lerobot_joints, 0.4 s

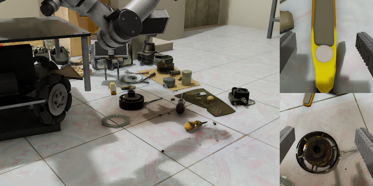R joints 134 -78 -116 -80 58 96 -50, 387 -90 234, 5 57 -82, 100 -9 0, 51. L joints -114 -79 143 -71 -55 68 74, 372 154 53, -17 -47 -87, -95 32 1, 51. Camera -79 -1089 484, 40 84 -36, 90 -43 0
{"right_j1.pos": 134.4, "right_j2.pos": -78.4, "right_j3.pos": -116.2, "right_j4.pos": -80.3, "right_j5.pos": 58.4, "right_j6.pos": 95.6, "right_j7.pos": -50.4, "right_grip.pos": 55, "left_j1.pos": -113.8, "left_j2.pos": -78.9, "left_j3.pos": 142.8, "left_j4.pos": -71.0, "left_j5.pos": -55.0, "left_j6.pos": 68.5, "left_j7.pos": 73.6, "left_grip.pos": 55}

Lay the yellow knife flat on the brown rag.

{"right_j1.pos": 134.4, "right_j2.pos": -78.4, "right_j3.pos": -116.2, "right_j4.pos": -80.3, "right_j5.pos": 58.4, "right_j6.pos": 95.6, "right_j7.pos": -50.4, "right_grip.pos": 54, "left_j1.pos": -113.8, "left_j2.pos": -79.6, "left_j3.pos": 142.9, "left_j4.pos": -69.1, "left_j5.pos": -54.8, "left_j6.pos": 67.6, "left_j7.pos": 74.9, "left_grip.pos": 54}
